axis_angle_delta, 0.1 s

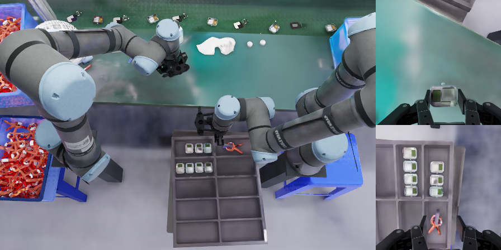R 83 -111 4, 0 1 -100, 100 7 0, 55. L 352 91 59, 8 0 -100, -45 89 -3, 50. Camera -266 11 1134, 32 0 -95, 4 -100 1

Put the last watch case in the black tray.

right position: 3.2 -4.4 7.9; rotation: 1.00 -0.03 -0.01 0.2; gripper: 5.5
left position: -8.4 -0.9 1.6; rotation: -0.10 0.08 0.99 13.5; gripper: 3.4
